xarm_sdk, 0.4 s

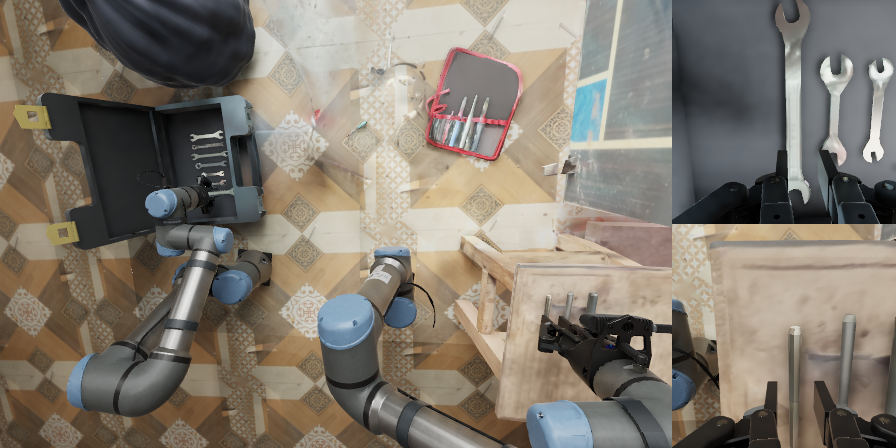R 193 -534 555, 0 0 -100, 11 -99 0, 26. L 292 424 65, 0 0 -100, 98 20 0, 22. Camera 470 -143 1175, -21 9 -97, 10 -99 -12
right.set_servo_cartesian([193.1, -533.8, 554.9, 179.8, 0.3, 6.4])
right.set_gripper_position(252)
left.set_servo_cartesian([292.4, 424.0, 64.9, -180.0, -0.1, 101.4])
left.set_gripper_position(215)

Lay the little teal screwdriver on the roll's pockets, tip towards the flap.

right.set_servo_cartesian([193.2, -533.9, 554.9, 179.9, 0.3, 6.4])
right.set_gripper_position(251)
left.set_servo_cartesian([292.1, 424.0, 173.4, -180.1, -0.1, 101.4])
